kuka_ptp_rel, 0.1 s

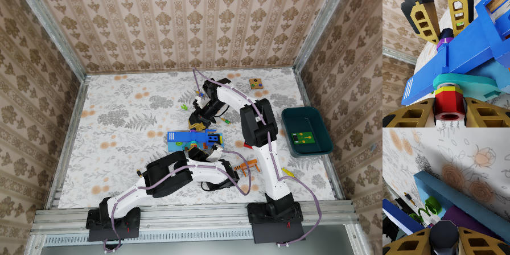R joints 22 138 112 -68 -48 13, 358 -10 65, -35 66 -67, 0 -71 -70, 21. L joints -78 140 94 -75 -76 -62, 256 -13 64, 90 38 -22, 2 -54 -84, 24. Camera -138 -9 939, 49 1 -87, -3 -100 -2

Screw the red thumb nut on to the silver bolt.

R: GRIP(18.5)
L: PTP_REL {A1 0.00, A2 0.00, A3 0.05, A4 -0.09, A5 0.05, A6 0.00}
L: GRIP(14.8)
